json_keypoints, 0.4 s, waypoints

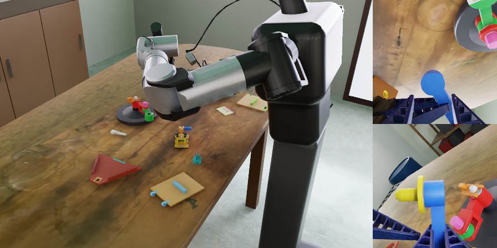R 467 -14 153, 86 50 -13, 31 -70 -65, 12. L 445 16 156, 25 -51 -83, 93 36 5, 38. Camera -241 1130 788, 40 -76 -51, -88 -47 0
{"right": {"points": [364.1, -74.6, 168.8, 461.8, -3.3, 163.2, 471.7, -25.6, 142.3]}, "left": {"points": [415.3, 76.5, 255.2, 471.9, 26.1, 157.7, 417.7, 5.0, 154.6]}}

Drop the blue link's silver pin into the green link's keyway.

{"right": {"points": [364.1, -74.6, 168.6, 463.7, -7.5, 159.2, 469.8, -21.4, 146.2]}, "left": {"points": [421.2, 65.9, 234.9, 477.4, 15.1, 137.3, 422.5, -5.7, 134.2]}}
